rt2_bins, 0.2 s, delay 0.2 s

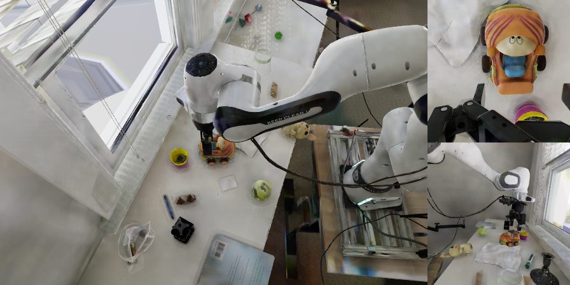R 582 -24 92, -2 2 -100, -11 99 2, 87. Camera 533 399 915, 3 -45 -89, -100 -7 0

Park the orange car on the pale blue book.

0 128 128 128 128 129 128 0
